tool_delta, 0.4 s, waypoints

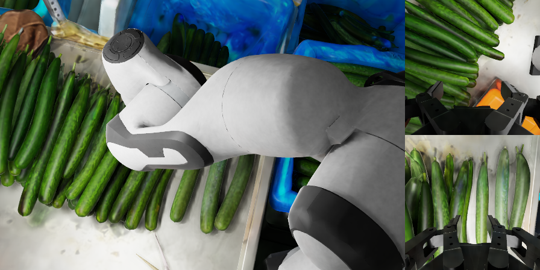R -63 986 348, 17 98 -11, 93 -20 -30, 40. L -390 808 284, -1 100 -1, 22 -1 -98, 85. Camera 1440, 0 94 34, 100 0 0

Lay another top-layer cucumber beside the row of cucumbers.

R492505492499497498500
